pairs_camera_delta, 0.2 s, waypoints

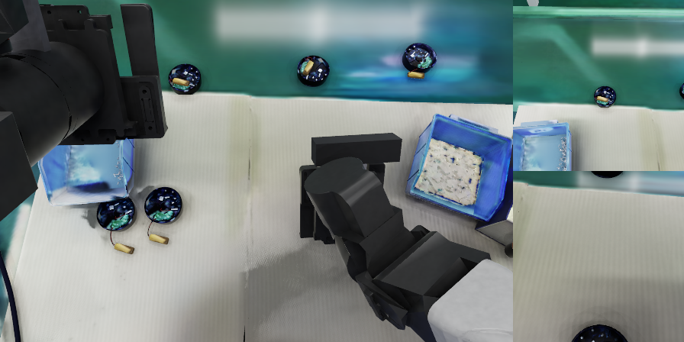R 107 56 532, -5 -37 93, 100 -6 3, 53. L -139 -66 354, -2 -47 88, 100 -2 1, 74. Camera 537, 0 -35 -94

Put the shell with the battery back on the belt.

R: position x=-7 y=-28 z=-37 rotation rx=+6.2 ry=-4.1 rz=+1.5 grip=-10
